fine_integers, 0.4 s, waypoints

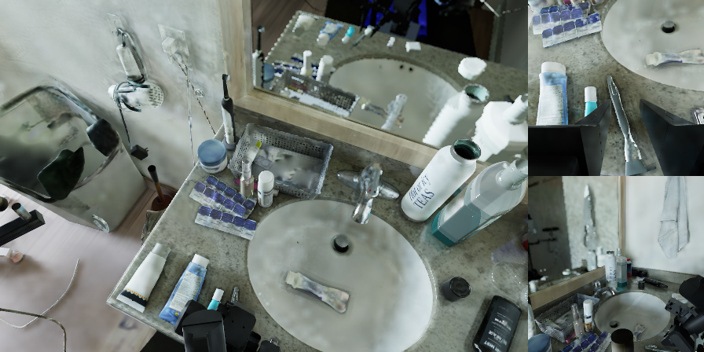R 227 94 42, 64 14 -76, -3 -98 -20, 33. Camera 153 1 755, 47 21 -86, 40 -92 0
22719,9365,4160,-27808,1433,-10029,3313

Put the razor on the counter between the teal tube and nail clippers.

21615,5346,4361,-28147,2751,-10510,5243
